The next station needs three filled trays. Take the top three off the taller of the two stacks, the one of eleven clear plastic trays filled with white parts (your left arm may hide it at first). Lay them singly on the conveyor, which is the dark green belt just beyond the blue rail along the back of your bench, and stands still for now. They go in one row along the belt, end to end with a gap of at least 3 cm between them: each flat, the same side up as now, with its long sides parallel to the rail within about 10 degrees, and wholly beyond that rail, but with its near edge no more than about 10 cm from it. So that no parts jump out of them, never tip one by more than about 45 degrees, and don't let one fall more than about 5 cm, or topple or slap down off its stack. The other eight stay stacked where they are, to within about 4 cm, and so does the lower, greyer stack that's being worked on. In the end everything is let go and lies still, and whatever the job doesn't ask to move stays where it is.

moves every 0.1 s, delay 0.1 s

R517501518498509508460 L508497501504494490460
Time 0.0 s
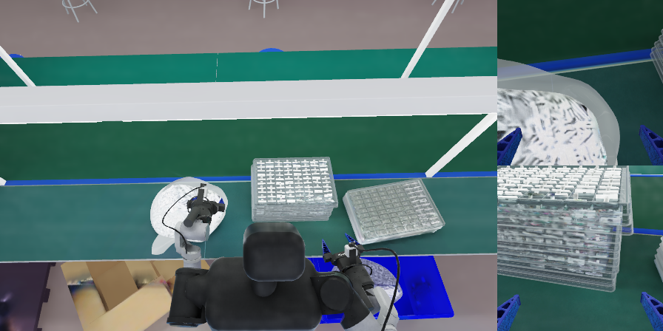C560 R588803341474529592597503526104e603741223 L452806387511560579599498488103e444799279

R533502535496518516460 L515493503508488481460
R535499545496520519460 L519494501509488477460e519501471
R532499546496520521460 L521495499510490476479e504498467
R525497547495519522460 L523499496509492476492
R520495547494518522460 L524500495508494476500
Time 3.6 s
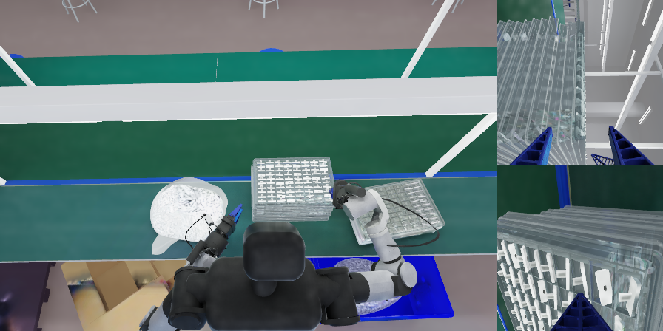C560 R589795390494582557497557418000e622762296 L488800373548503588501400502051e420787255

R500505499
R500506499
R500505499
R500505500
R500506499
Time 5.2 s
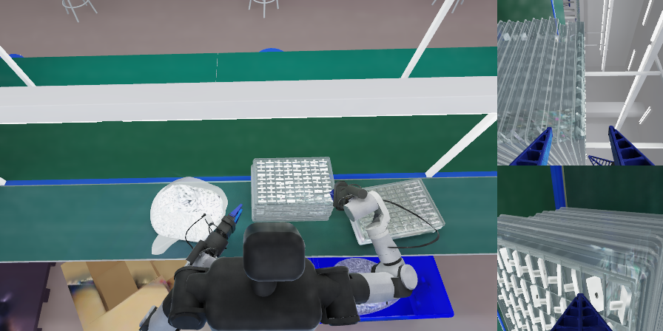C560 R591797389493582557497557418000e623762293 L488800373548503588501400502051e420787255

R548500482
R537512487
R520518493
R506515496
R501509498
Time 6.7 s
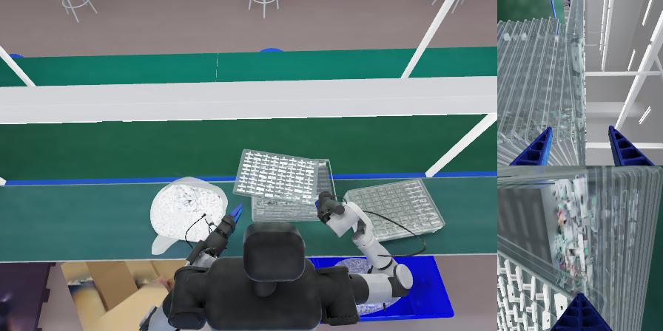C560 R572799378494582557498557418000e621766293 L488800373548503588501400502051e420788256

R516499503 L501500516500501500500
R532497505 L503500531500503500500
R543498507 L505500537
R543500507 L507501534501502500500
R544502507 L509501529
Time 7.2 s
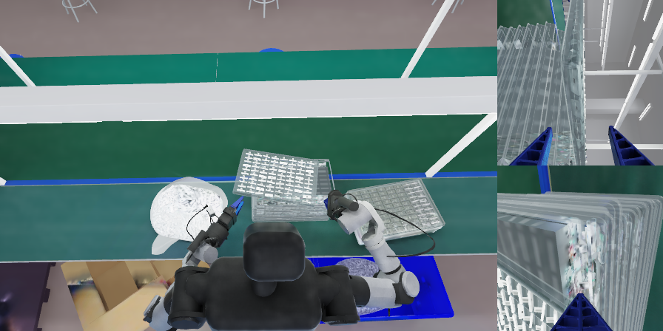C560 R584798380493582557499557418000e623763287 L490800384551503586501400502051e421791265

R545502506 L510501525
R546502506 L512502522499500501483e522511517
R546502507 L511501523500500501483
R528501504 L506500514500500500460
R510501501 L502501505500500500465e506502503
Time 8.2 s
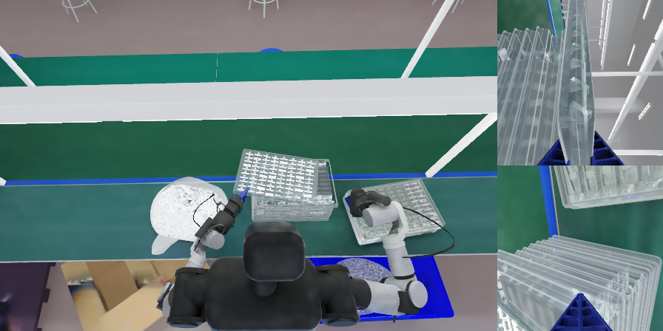C560 R607799383493582557498557418000e626760282 L496800396551502586501400502016e429796277

hold
L501495500
L500488500
L499478505
L499470510
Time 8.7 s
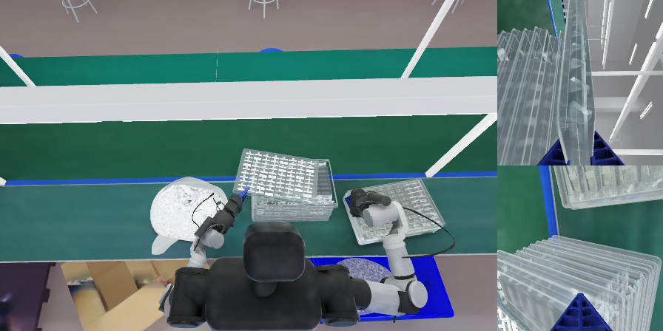C560 R607799383493582557498557418000e626760282 L496798396552504586502400503016e431796276

L499476508
L499487503
L500497500
L501496500
L501496500
L501496500
L501497499
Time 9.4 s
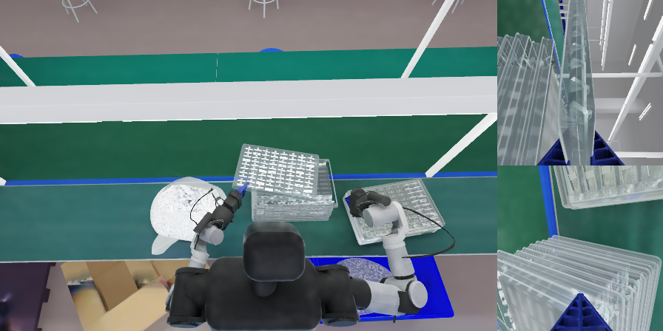C560 R607799383493582557498557418000e626760282 L496792399551503586502400503016e436798277

L500498499
hold
hold
hold
L493500522497496500490
L487501545494492500490
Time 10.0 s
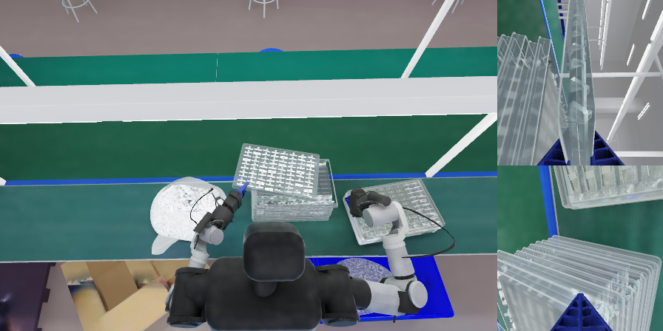C560 R607799383493582557498557418000e626760282 L495792400551503586501400503016e437798279

L483499556493490500490
L483501555492491500490e516494546
L482500555493491500490e508489548
L483500555493491501490
L484504554492491500490
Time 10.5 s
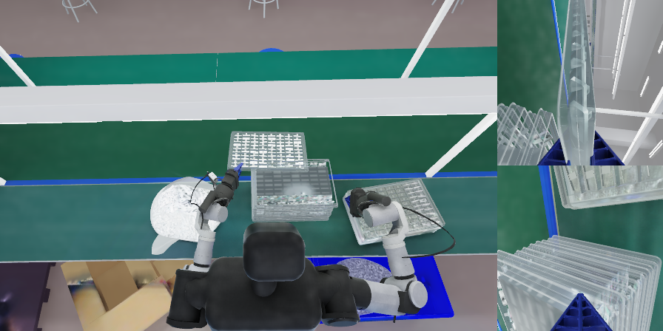C560 R607799383493582557498557418000e626760282 L487792427536515592500401516016e448796299

L483507554491491499490
L480519549489491499490e499473544
L480527545488492499490e494470542
L479539535488493500490
L480545527487494498490
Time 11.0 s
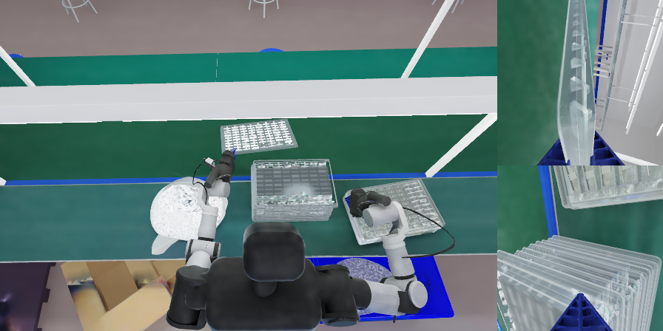C560 R607799383493582557498557418000e626760282 L478800452522531593495406532016e452783321

L483545517489495499490
L487538512493497500490
L496531506497499500490e497478517
L496526501
L499517499500500501531
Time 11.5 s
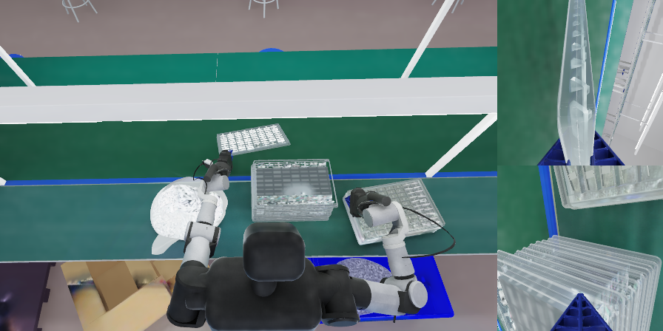C560 R607799383493582557498557418000e626760282 L473818459518541590490410543016e452771332

L498508499500500501531
L498509496498500505524
L500514492497500508505
L502517489497500508500
L501517489497500508500
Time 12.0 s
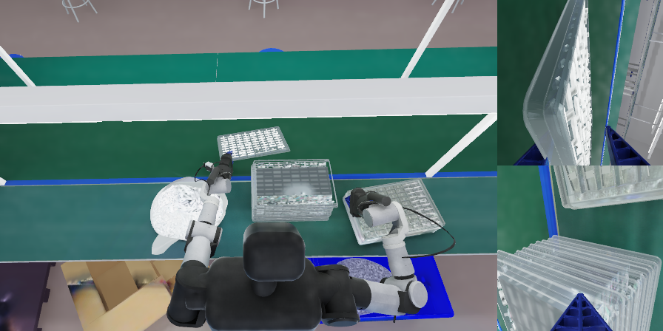C560 R607799383493582557498557418000e626760282 L473824457514544589498410544046e454771332

L501517489496500508500
L501516490496500508500
L501516490497500508500
L501517489497500508500
L501518488496499508500e500505496
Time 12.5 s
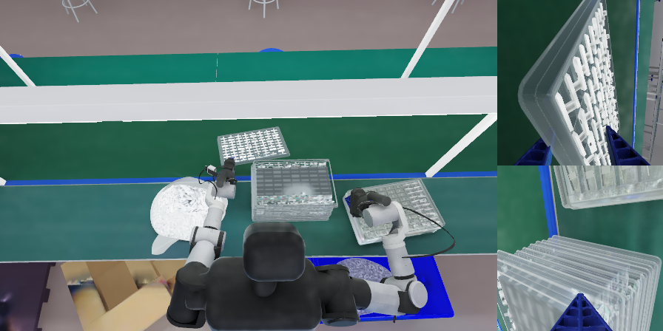C560 R607799383493582557498557418000e626760282 L474831452507549587512413548046e457776329

L500517489496499508500e499503497
L500514488498502507500
L500513487
L498507485
L499500483
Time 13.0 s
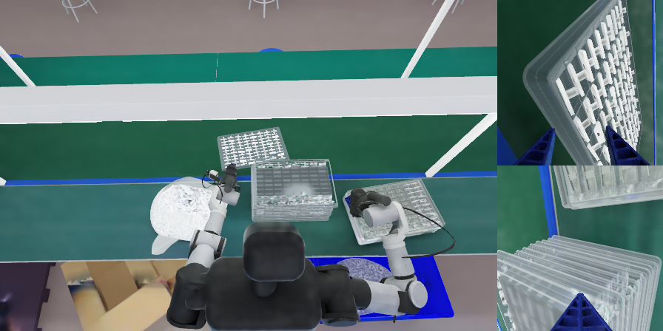C560 R607799383493582557498557418000e626760282 L474837447503553585519416551046e456780325

L500480488
L500465494e479506493
L499472500e482500500
L500493499
L500505497
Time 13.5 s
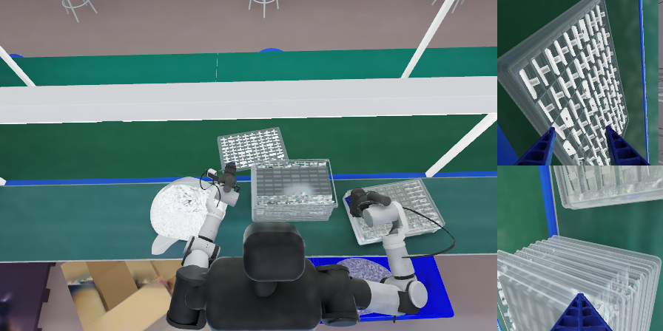C560 R607799383493582557498557418000e626760282 L474827443503552585519416551046e450784320

L499504498
L499504498
L499503498
L499502499
hold
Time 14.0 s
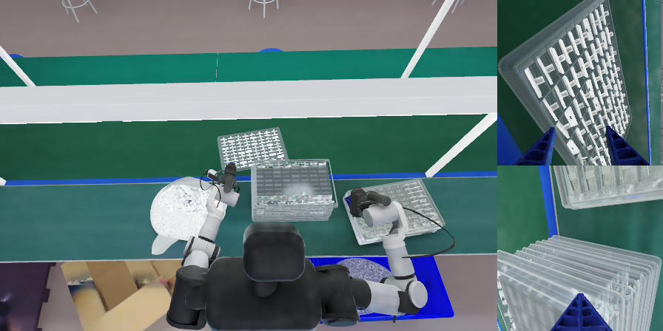C560 R607799383493582557498557418000e626760282 L474828443503553585519416551046e450785319

hold
R500501500 L512496491505503499500
R500502501 L524491482510507498500
R500505502 L526488472511509496500
R499507503 L519484467511509495500
R498507504 L512482461510509494500e468514461
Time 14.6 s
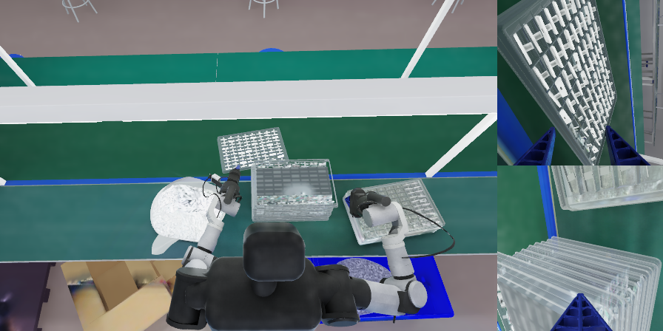C560 R607801383494582557498557418000e625760282 L482824434513542590520410539046e447791309

R498508504 L509482457509509493500e464510461
R499508504 L507481453509509493500
R499507504 L506480450508509492500
R499505504 L502481448507509492500
R498503503 L501480447507509492500
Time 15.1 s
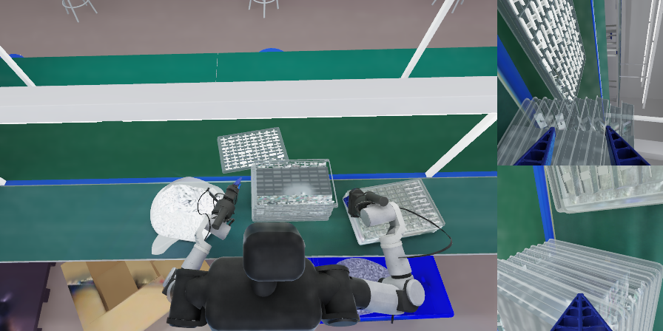C560 R607805385494582557498557418000e625762283 L485814411532524592512403521046e431795288

R480501501 L500482447508508493500
R461499500 L500483447508507494500
R448498497 L501487449508506495500
R448497495 L503487452509506495500
R446496494 L502494472505503497500
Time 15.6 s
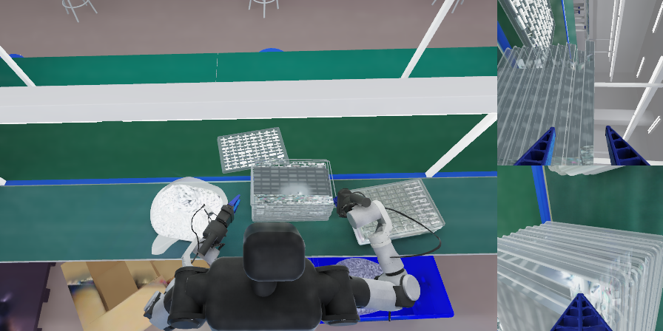C560 R593805385494582557497557418000e623765287 L485805385546506589502400505046e420791267

R446496495 L500499492
R446496495 L500497500
R447496494 L500498500
R448495494
R449496495
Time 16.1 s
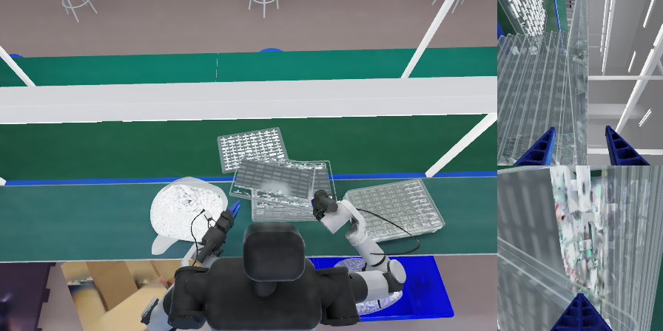C560 R567804382494582557497557418000e617770297 L486805380548503588501400503046e419789262

R469497497
R489497499e499498505
Re504496500
hold
hold
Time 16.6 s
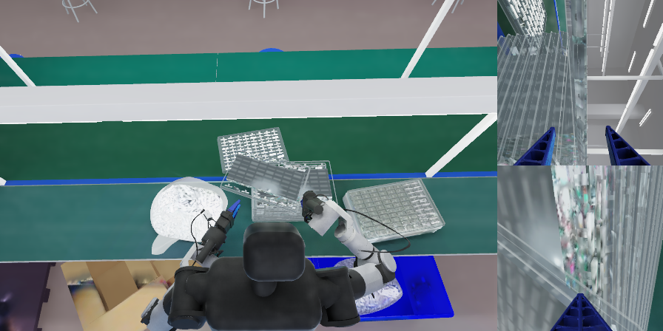C560 R557804381494582557498557418000e613771304 L485805381548503588501400503046e420790263

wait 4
R519499502500500501500 L509499514
R538498503 L519499527
R554500504 L521500530
R554501504 L516502525
R557502504 L513503524500500501488
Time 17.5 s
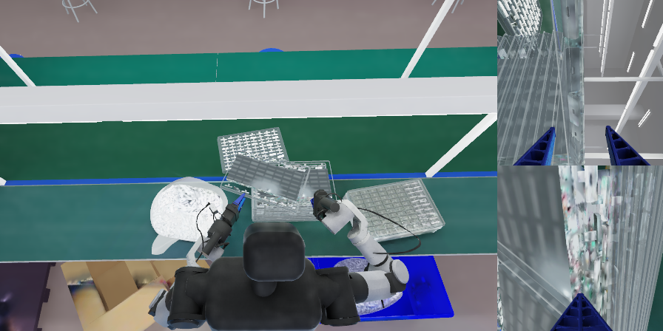C560 R574803382492581557499557418000e620766294 L492804391547502588500400502046e424793271

R558502504 L513502524500500501488
R559503504 L507502514500500501460
R559503504 L502502505500500500465
R559503504 L500503501499500500479
R558503504 L501501500499500500485
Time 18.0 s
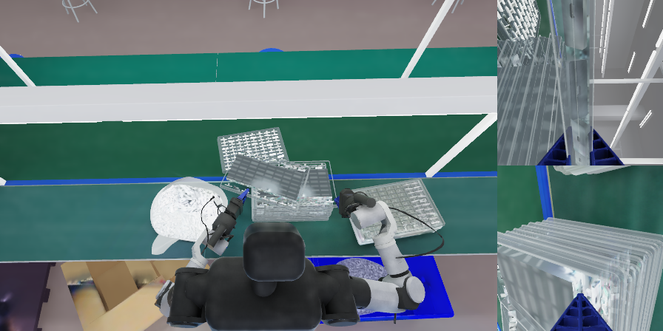C560 R599803384492582557499557418000e625761283 L495804397547502588501400502016e428795278

R536502502 L501495500500500500485
R513501500 L501489500500500500485
L500478505
L500470510
L501476508
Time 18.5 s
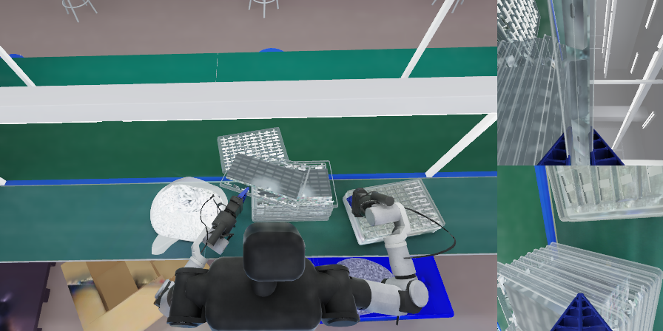C560 R610804385493582557497557418000e626759281 L495800398547504588502400503016e427795279

L501489503
hold
L500498501
L501498501
L501498501
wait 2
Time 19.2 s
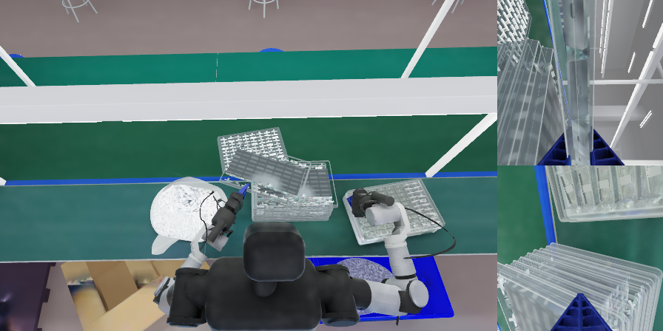C560 R610804385493582557497557418000e626759281 L496796399547503588502400502016e425794281

hold
L478496507495495500490
L456493515490491500490
L446488518489489500490
L449488518489490500490
L449487517489490500490
L448488518489490500490e483487515
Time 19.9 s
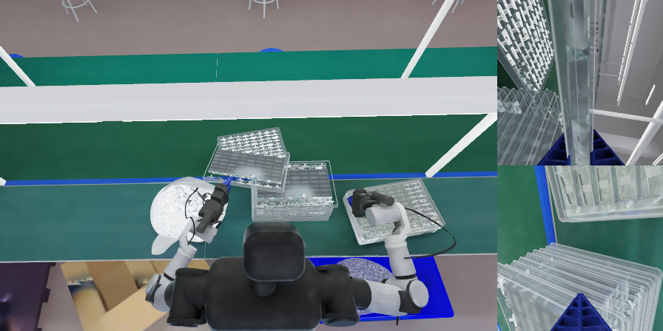C560 R610804385493582557497557418000e626759281 L473794407533521592499403522016e418789285

L449489518490491501490e483485517
L448491518489492501490
L445494518488492502490
L445495518489493502490
L445497518490495502490e483475518
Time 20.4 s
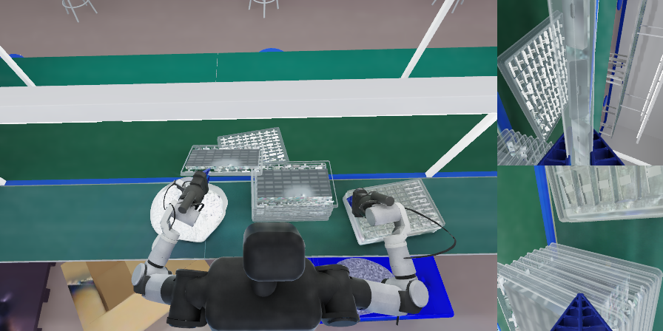C560 R610804385493582557497557418000e626759281 L447790416519541589495410542016e407779294

L444500517490496504490e486475517
L442501516491496504490
L443503514493498504490
L442505513494498504490
L442505512495498504490
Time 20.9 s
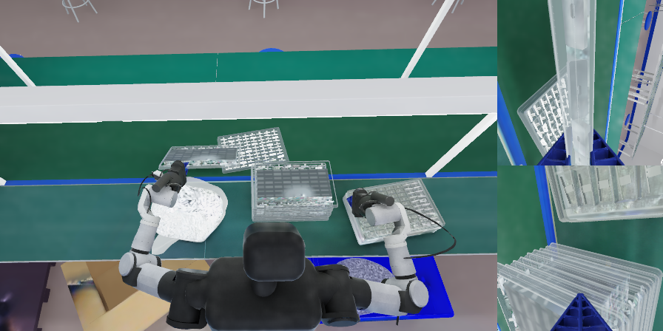C560 R610804385493582557497557418000e626759281 L420791424512555582498417556016e400765303

L442504512496498503490
L442504511497497503490
L445507510497497502490e507491520
L449510509497497501490e510492523
L470517505498497500490
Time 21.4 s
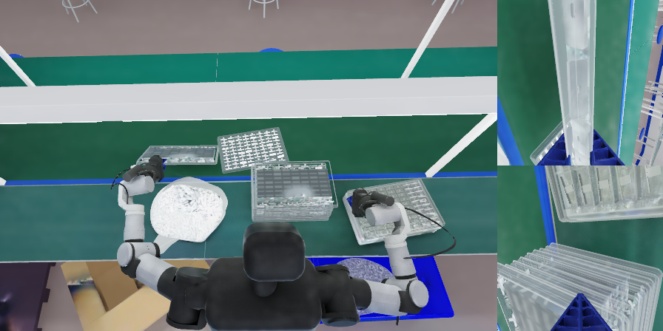C560 R610804385493582557497557418000e626759281 L393794430507561579502421561016e400758310

L488522502
L500527500
L500526499
L510516499
L519508499
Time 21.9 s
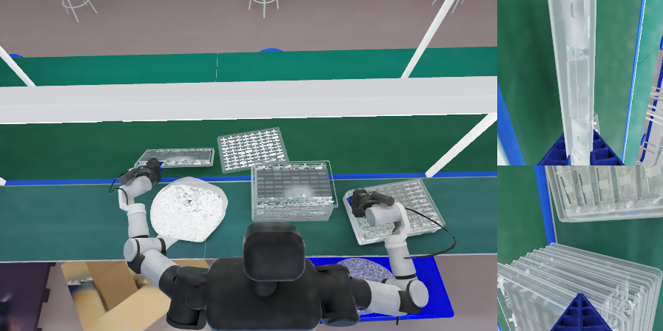C560 R610804385493582557497557418000e626759281 L389805432505562578500422562016e404760314

L528500504
L531500506
L537499509499503500490
L543499512499504500490
L546498514499504500490
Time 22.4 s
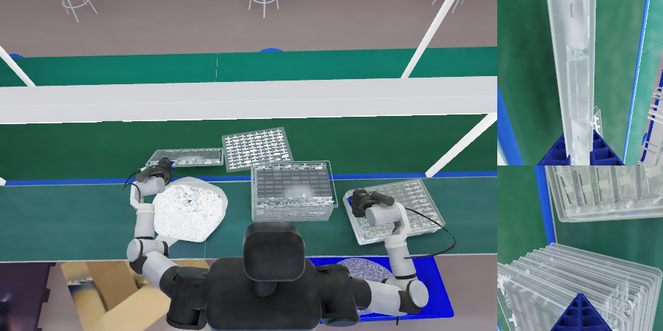C560 R610804385493582557497557418000e626759281 L403806434506563578500422563016e406764315

L546499513499503500490
L545499513499503500490e520507515
L546498514499504500490e522507516
L546497514499503500490
L543497513499502500490
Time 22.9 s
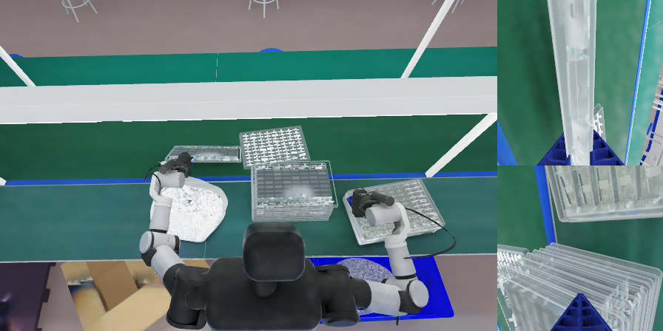C560 R610804385493582557497557418000e626759281 L426805441510564576503423564016e415766322

L545500509
L547500506
L548500504500502501490
L549499505
L548499505
